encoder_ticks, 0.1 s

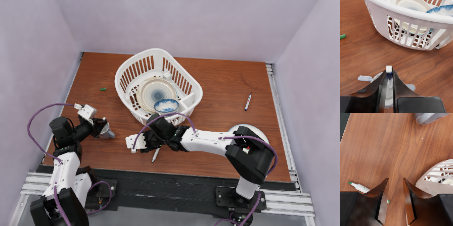R joints 61 103 60 -2 -18 -49, 195 107 78, 5 74 -67, 87 30 39, 29. L joints 26 47 12 10 51 19, 260 292 118, 84 -47 -28, -48 -88 2, 11. Camera -122 -12 906, 49 2 -87, 7 -100 1
2742,3220,2731,2027,1849,1488,29,2340,2585,2185,2157,2632,2268,11

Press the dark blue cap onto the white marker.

2741,3240,2796,1876,1821,1379,30,2348,2591,2164,2193,2642,2283,24
